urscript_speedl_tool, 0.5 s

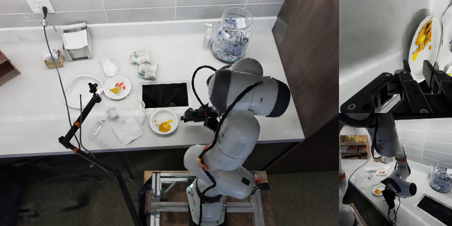R 76 1210 572, -77 64 0, -64 -77 0, 26. Camera 1257, 0 89 45, 100 0 0

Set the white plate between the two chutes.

speedl(in_tool([-0.002, -0.001, 0.043, -0.09, 0.00, 0.01]), a=5)
rq_move(179)
